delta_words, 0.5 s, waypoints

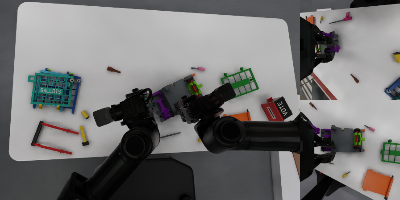R 256 788 87, 4 100 4, 46 2 -89, 16. L 130 774 127, 33 91 24, -36 -11 93, 21. Camera 843, 17 97 16, 98 -18 0

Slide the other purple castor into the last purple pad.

R left 1 near 1 tipnear 1 close 16 L right 6 tipnear 4 ccw 6 tipright 4 close 21
